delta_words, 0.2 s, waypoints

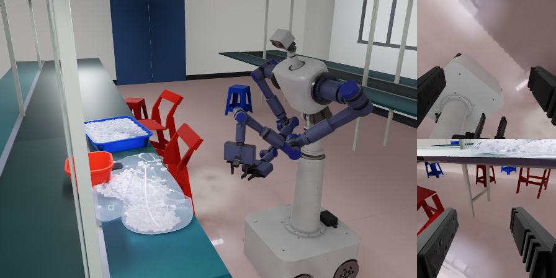R 200 858 1754, -64 19 -75, -76 5 65, 36. L 148 767 1617, -1 100 -1, -90 0 43, 61. Base. Camera 872, 0 34 94, 100 0 0

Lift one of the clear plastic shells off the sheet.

R right 10 up 26 near 47 tipnear 3 ccw 2 tipleft 4 close 1 L left 1 up 1 away 7 tipaway 1 ccw 1 tipright 1 close 1
